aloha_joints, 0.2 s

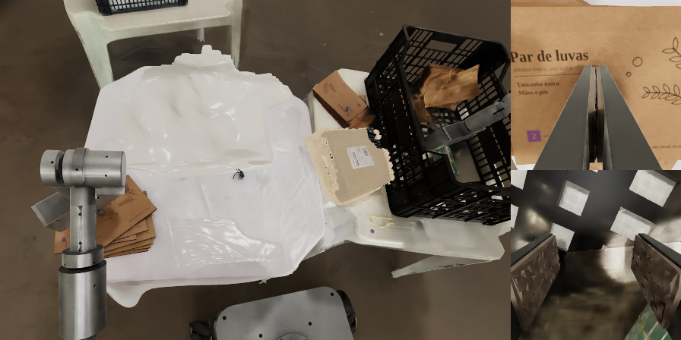R joints 1 46 -44 -80 129 27 12, 515 -476 32, 13 2 -99, 19 -98 0, 48. L joints 66 108 -105 -101 4 111 -35, 437 497 44, 15 9 -98, 51 -86 -1, 0. Camera 176 295 725, 41 -24 -88, -19 -96 18
[1.150, 1.888, -1.826, -1.762, 0.077, 1.938, -0.603, 0.00, 0.021, 0.808, -0.761, -1.394, 2.244, 0.475, 0.204, 0.62]

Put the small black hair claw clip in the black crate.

[1.150, 1.888, -1.826, -1.762, 0.077, 1.938, -0.603, 0.00, 0.099, 0.760, -0.772, -1.431, 2.243, 0.536, 0.204, 0.62]
